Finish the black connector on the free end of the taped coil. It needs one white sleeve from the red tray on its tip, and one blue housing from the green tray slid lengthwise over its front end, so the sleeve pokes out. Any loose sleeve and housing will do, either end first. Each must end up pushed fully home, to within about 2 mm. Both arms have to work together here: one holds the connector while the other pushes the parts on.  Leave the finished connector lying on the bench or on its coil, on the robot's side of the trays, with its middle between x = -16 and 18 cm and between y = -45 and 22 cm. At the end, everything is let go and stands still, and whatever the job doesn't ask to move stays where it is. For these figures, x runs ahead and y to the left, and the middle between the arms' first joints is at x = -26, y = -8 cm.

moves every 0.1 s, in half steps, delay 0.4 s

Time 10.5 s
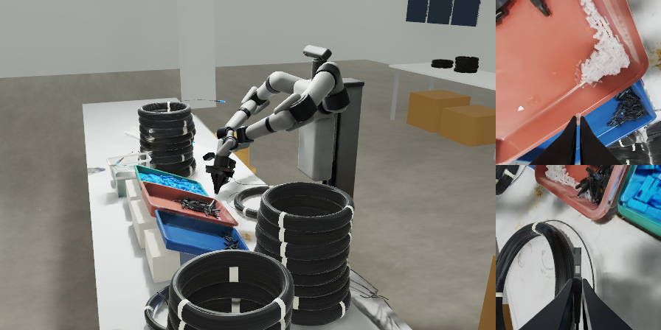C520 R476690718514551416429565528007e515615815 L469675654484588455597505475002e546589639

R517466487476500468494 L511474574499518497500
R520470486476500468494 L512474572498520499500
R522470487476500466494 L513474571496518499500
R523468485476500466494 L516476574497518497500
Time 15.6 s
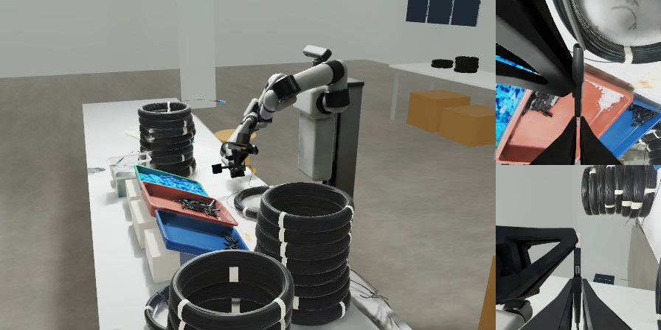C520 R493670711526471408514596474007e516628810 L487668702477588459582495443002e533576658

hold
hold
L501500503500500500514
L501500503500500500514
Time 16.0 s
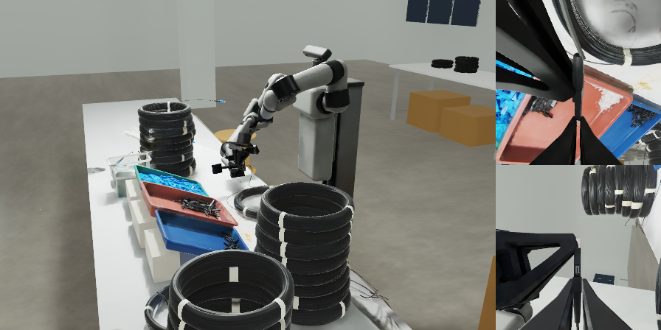C520 R493670711526471408514596474007e516628810 L488668702477588459582495443002e533576658

L500500500500500500510
hold
hold
hold
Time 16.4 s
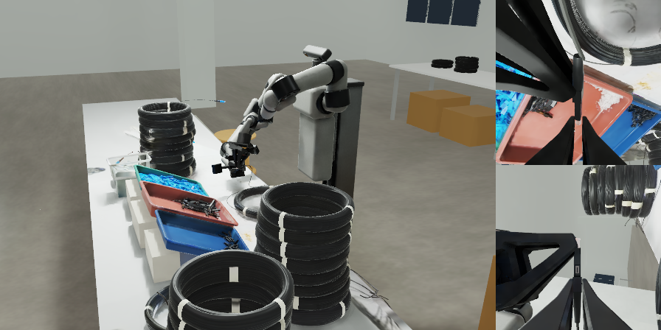C520 R493670711526471408514596474007e516628810 L488668703477588459582495443010e533576658

hold
L500490500
L500478500
L480468480508496503507
L461464456515492505507
L464474447512490507505
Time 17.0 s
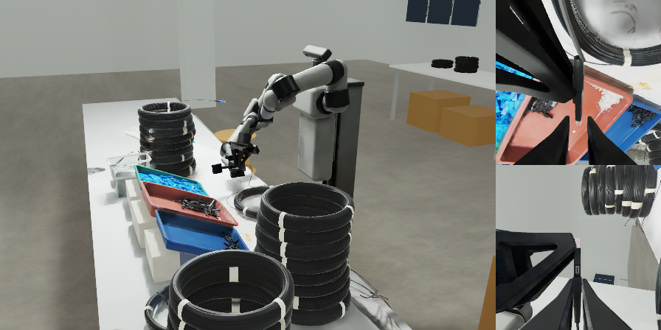C520 R493670711526471408514596474007e516628810 L488668703477588459582495443015e533576658

L458500470513488505500
L444520501520488503500
L432526505521488506500
L439534510518490504500
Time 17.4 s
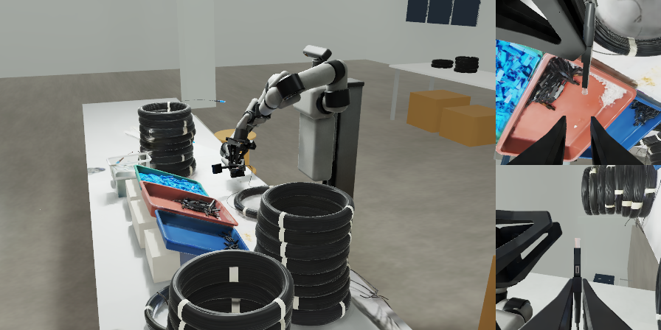C520 R493670711526471408514596474007e516628810 L484662698476589462584500445021e537575653

L442540524518492504500
L438540531519490505500
L462528522512494502500
L463530521512494502500
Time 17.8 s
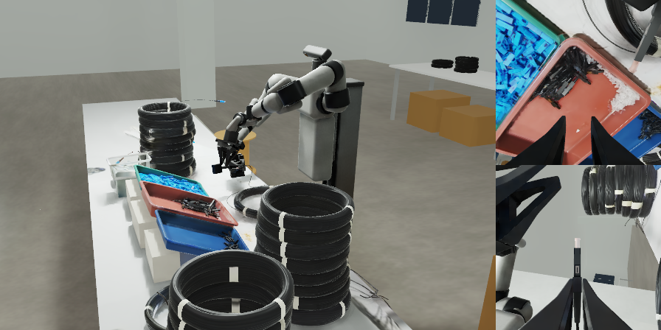C520 R493670711526471408514596474007e516628810 L473664696475592471587508452021e537580650

L449532524516492504500
L435540526519490505500
L462528518512494502500
L463530521512494502500
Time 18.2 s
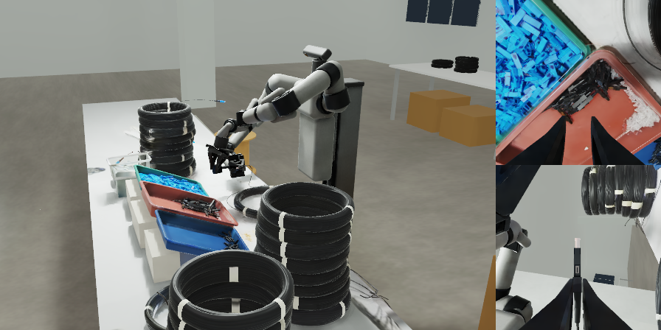C520 R493670711526471408514596474007e516628810 L463670700474594478590515458021e533589652

L446532525515492505500
L435538527519490507500
L463528521512496502500
L467526516510496502505
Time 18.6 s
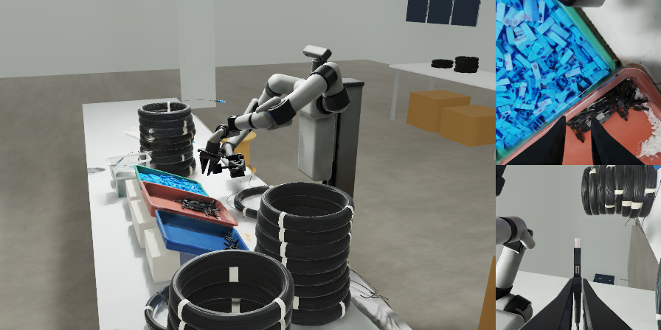C520 R493670711526471408514596474007e516628810 L454676704473595486591521465021e529597656

L461526509511494504505
L458530504511492506500
L471528504509494503500
L483514507506498502500
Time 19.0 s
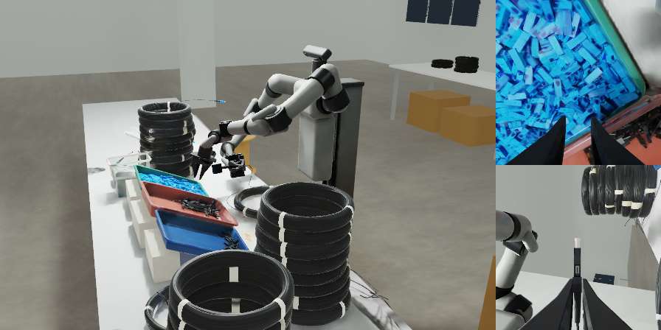C520 R493670711526471408514596474007e516628810 L445682708472596493592526471022e527605660

L485510501505498504505
L484514496505498504505
L486518491
L488514491504498501500
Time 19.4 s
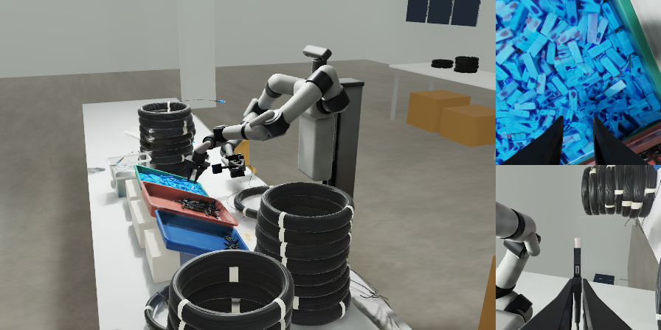C520 R493670711526471408514596474007e516628810 L439687708470595498593529477025e525610664

L489508496
L489508496504498501500
L489510496
L489510496503496503500
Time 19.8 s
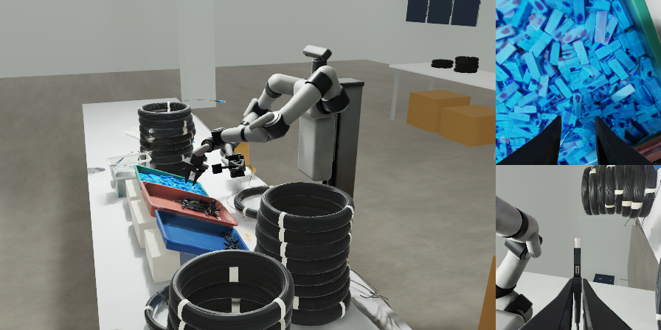C520 R493670711526471408514596474007e516628810 L437689708469595500593531479029e525611665

L491508497
L494506498
L495502496
L494500498
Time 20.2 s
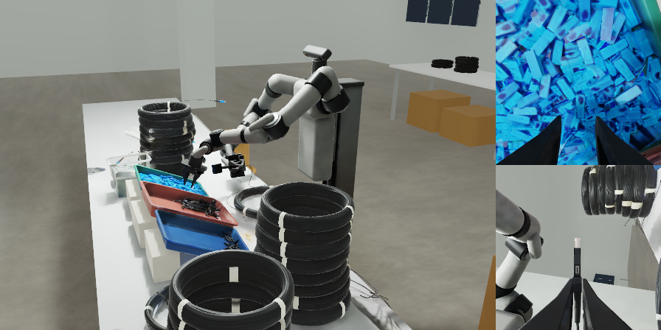C520 R493670711526471408514596474007e516628810 L435690707468595502593531480029e525612665

L496500499
L496500499
hold
hold
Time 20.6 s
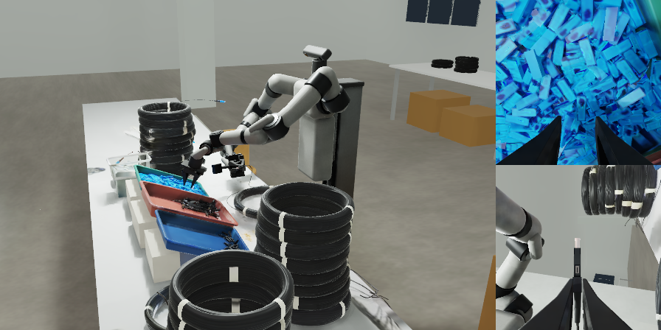C520 R493670711526471408514596474007e516628810 L435691707468595502593532481029e525613666

L499510497500500500495
L499518497500500500495
L501520498500500500490
L500516500501500498492
L497510501500502500494
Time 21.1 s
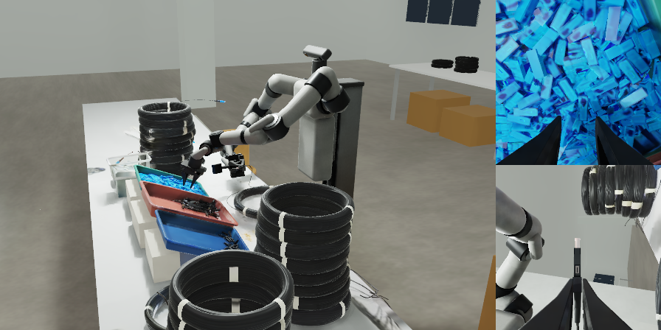C520 R493670711526471408514596474007e516628810 L434691707467594502593533481029e525614666

L497506501
L499508502
L498508499
L496508499
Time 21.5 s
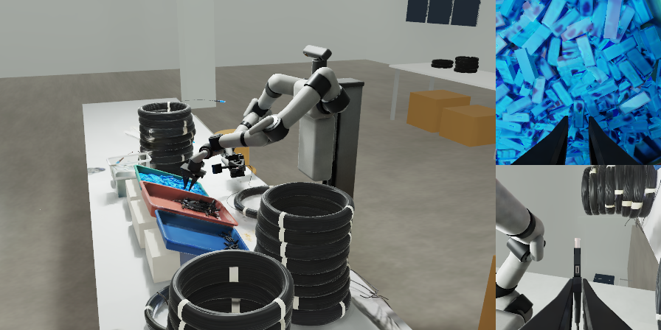C520 R493670711526471408514596474007e516628810 L434695706467595502593532482017e525615667

L496508499
L501508498
L503508497
L503506497501500498495
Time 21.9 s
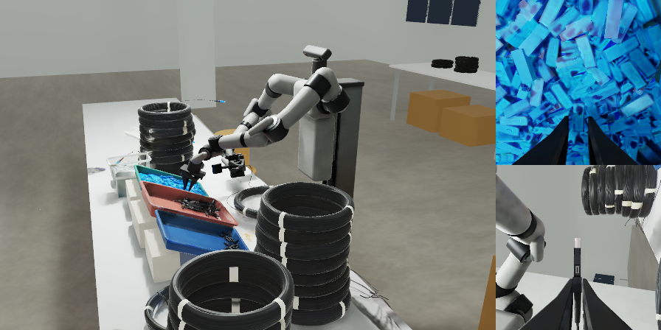C520 R493670711526471408514596474007e516628810 L433696706467594502593533481016e525616668

L503506497501500498495
L505508498501500498493
L505508498501500498495
L505506498501500498495
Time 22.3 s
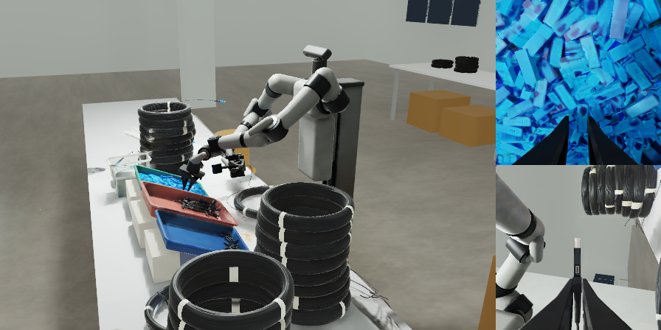C520 R493670711526471408514596474007e516628810 L433696706467594502592533481015e524616668

L505506498501500498505
L504506499
L504506501
L504506499
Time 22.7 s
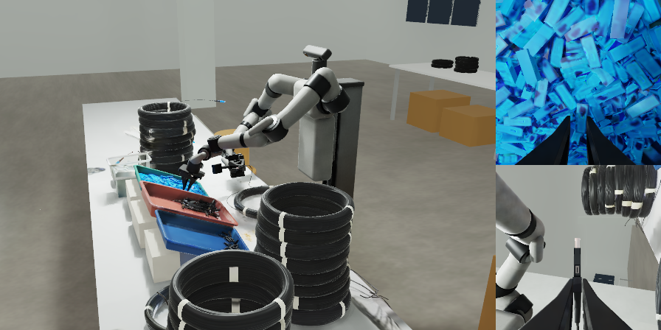C520 R493670711526471408514596474007e516628810 L433696706467594503592533481013e524616668

L505508498
L505508498
L504506499
L505506498
L505506498
L504506499
L504506501
L504506499
L504506499
L506502500501498498514
L508496503
L505496504500500500496
L504498501500502500490
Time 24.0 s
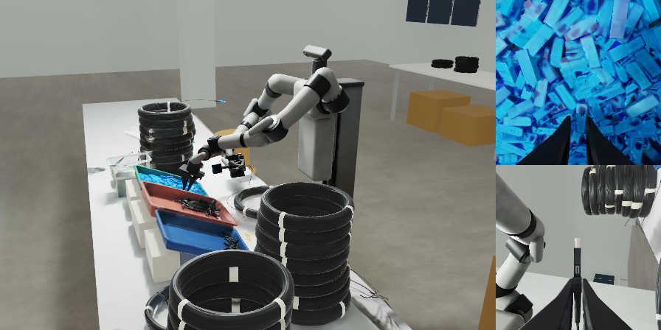C520 R493670711526471408514596474007e516628810 L433696706467594503592533481013e524616668

L502502501501500498493
L500502500
L499504502
L498506499
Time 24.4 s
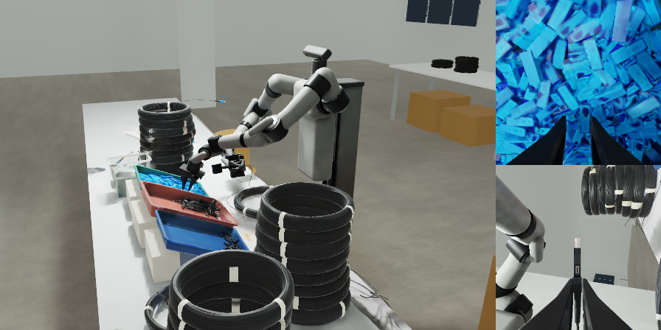C520 R493670711526471408514596474007e516628810 L433696706466594503592534481017e525616668

L501506498
L501504498
L501502498500500500495
L501500496500500500495
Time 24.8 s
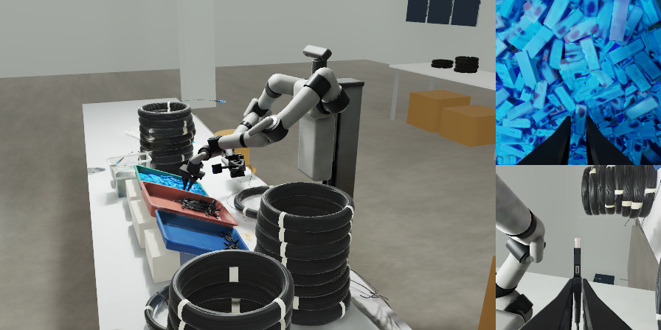C520 R493670711526471408514596474007e516628810 L433696706467594503593533481013e524616669

L501500498500500500495
L500498500500500500495
L499498502500500500495
L500498500500500500495
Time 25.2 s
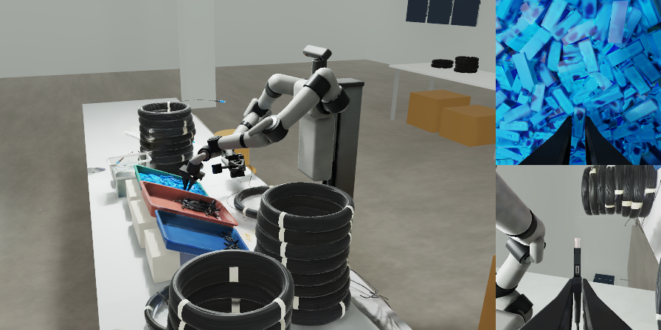C520 R493670711526471408514596474007e516628810 L433697707467595503593533481009e524616669

L500498500500500500505
hold
hold
hold
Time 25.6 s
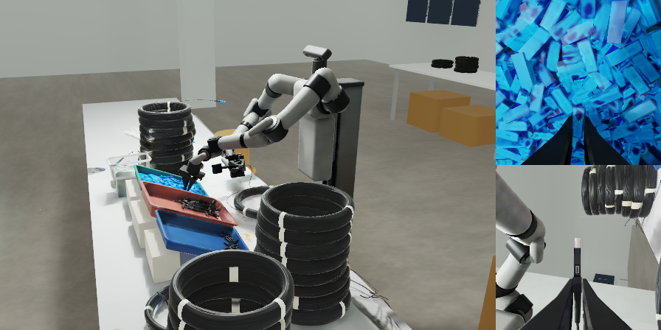C520 R493670711526471408514596474007e516628810 L433697707467595503593533481009e524616669

L505488504
L512474509
L516456504504508508500
L520448492508514513500
L525446466511518521500
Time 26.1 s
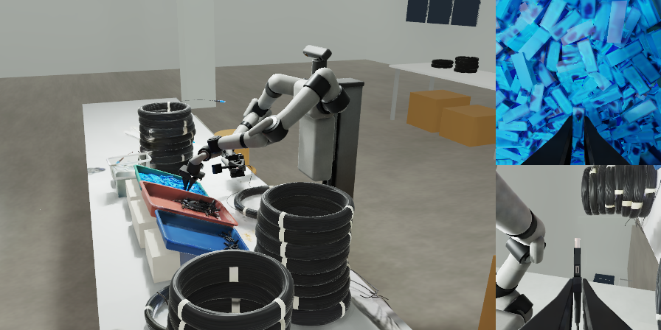C520 R493670711526471408514596474007e516628810 L433697707467594503593533481009e525616668

L529444455513520524500
L533446455515522524500
L536448460516522525500
L543456463516522525500
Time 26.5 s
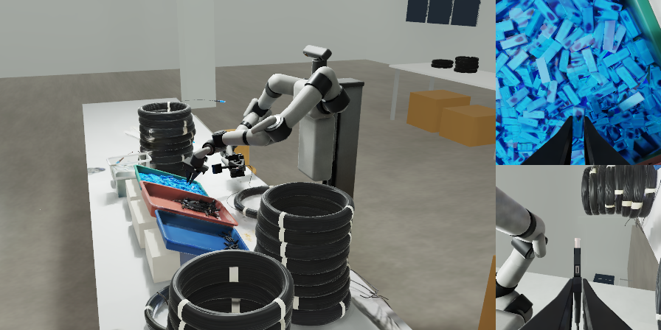C520 R493670711526471408514596474007e516628810 L437686708459590512587543475009e530613658

L548462462516522527500
L556472463516522527500
L564482466515522524500
L573494469515522523500
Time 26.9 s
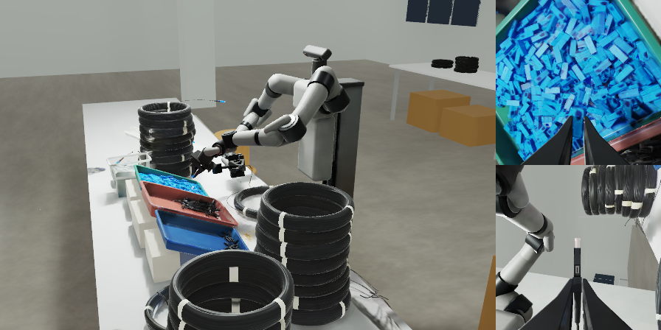C520 R493670711526471408514596474007e516628810 L444675702447579530572561468009e541608642

L574496472515524524500
L574496472515524524500
L574494472516524525500
L575492474517522523500
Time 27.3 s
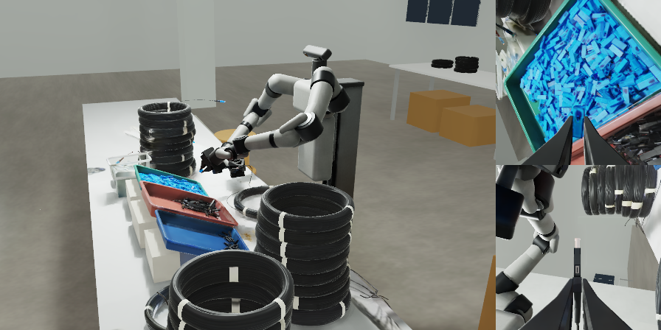C520 R493670711526471408514596474007e516628810 L453669698440565546556576466009e552604634

L575494474517522523500
L572496483515524523500
L562500488512520519500e540528489
L540504489509512512500e535534491
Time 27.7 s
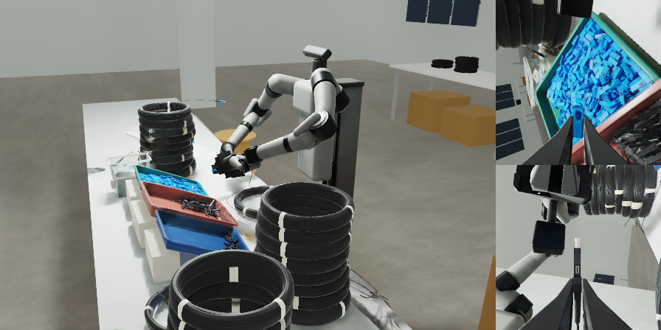C520 R493670711526471408514596474007e516628810 L468666692438544565531590469009e564603628

L529510508505504504500
L524512528
L515506529
L508506518e520526499
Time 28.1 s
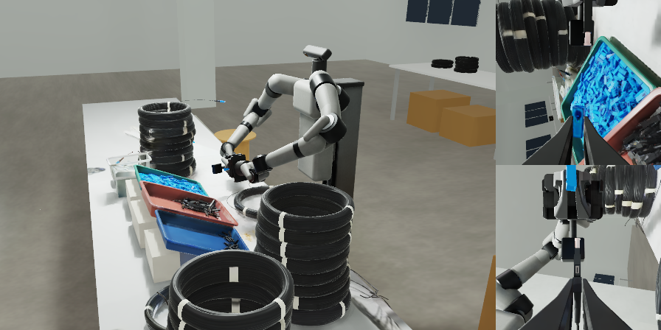C520 R493670711526471408514596474007e516628810 L478664689442530576515595473009e570604626

L510508514e522532497
L512510513
L516514514
L509508512
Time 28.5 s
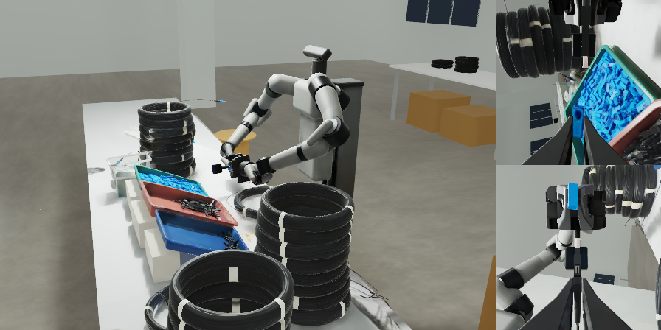C520 R493670711526471408514596474007e516628810 L481665693443528577513596475009e572608626

L509504512e515520499
L511508510e519524500
L512508509
L512510507
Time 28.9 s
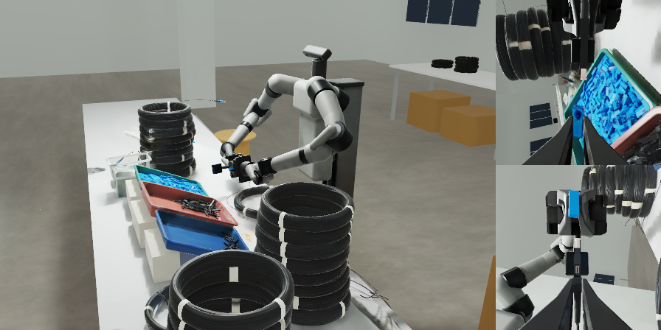C520 R493670711526471408514596474007e516628810 L482666695443528577513596475009e575612626

L506504502
L504504501
L504504501
L504504501
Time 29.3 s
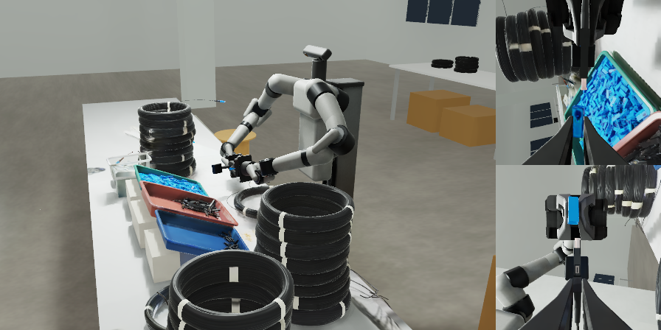C520 R493670711526471408514596474007e516628810 L483666697443528577513596475009e577614626

L504502501
hold
hold
hold
L503504503506502506500
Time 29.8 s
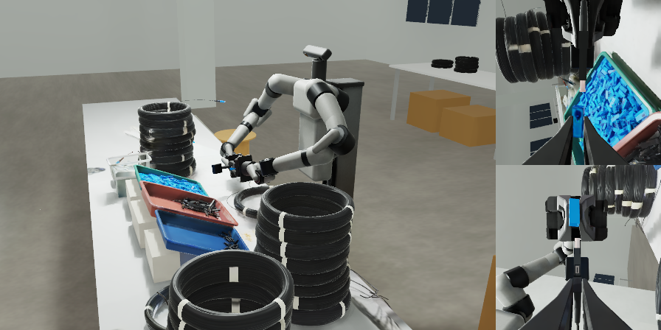C520 R493670711526471408514596474007e516628810 L484666697443528577513596475008e577615626

L506504506510504512500
L505506504514504516500
L501504503515504516500e512556515
L497502501509502510500e513546511
L501504504
L503498510
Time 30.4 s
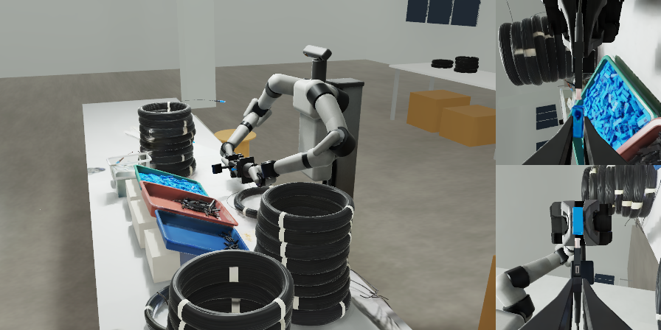C520 R493670711526471408514596474007e516628810 L486667698444523579508597478008e578617626

L497494503
L497494503
L496494505
L497494503
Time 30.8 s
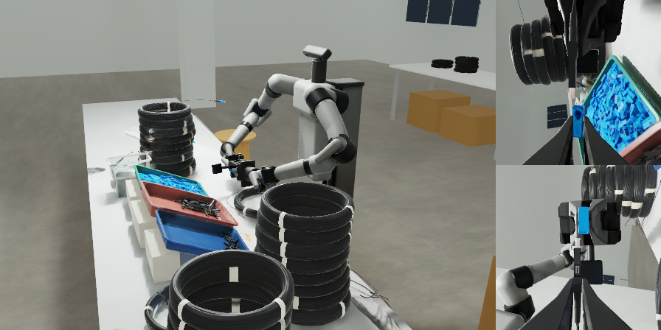C520 R493670711526471408514596474007e516628810 L486668697443516581503598482008e580623628

L497496501
hold
hold
L499496502
L499492504
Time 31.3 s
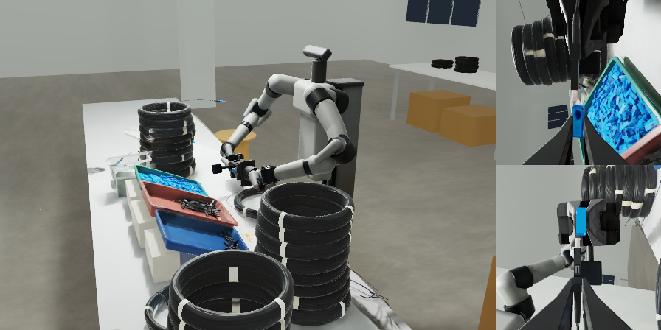C520 R493670711526471408514596474007e516628810 L485668698443515581503599483008e579623628

L499494504
Le509512503
Le509512503
L503504499
L506508502
L504504499
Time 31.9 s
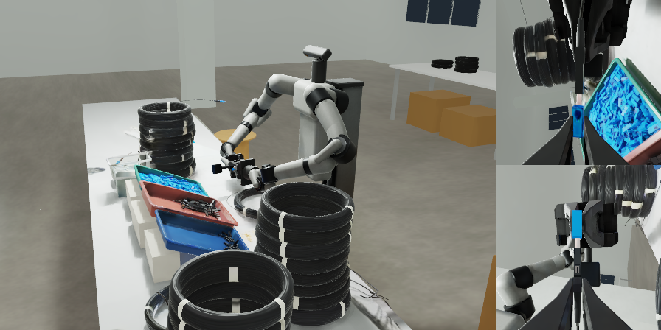C520 R493670711526471408514596474007e516628810 L485667699444515581502598483008e580623628

hold
hold
L500502500
hold
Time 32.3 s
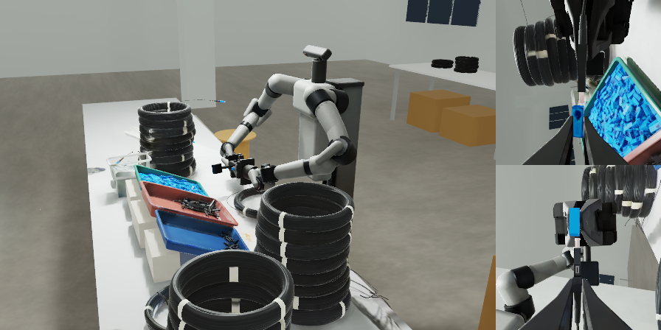C520 R493670711526471408514596474007e516628810 L485667699444515581502599483008e581625628

L503502499
L503502499e518528509
Le518528509
L504506501
L508510507
L501504503
hold
L497498497
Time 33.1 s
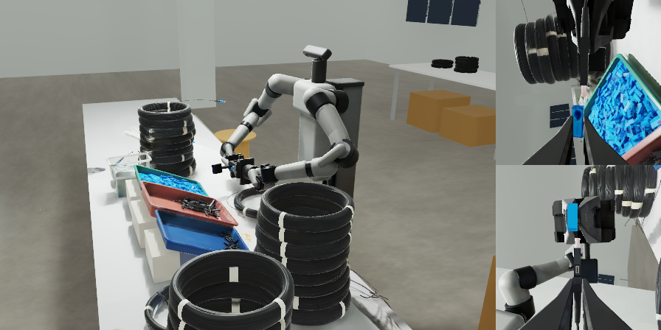C520 R493670711526471408514596474007e516628810 L485666698443515581502599483008e583628629

hold
hold
hold
hold
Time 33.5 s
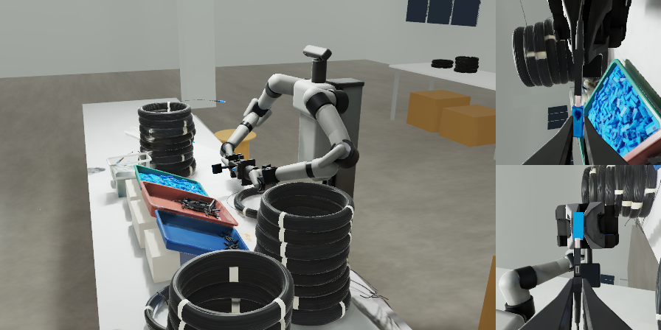C520 R493670711526471408514596474007e516628810 L486667699444515581503599484008e583628629

L503500503
L504502506
L507502509
L509502512e519528511
L509504512e522534514
L512506515
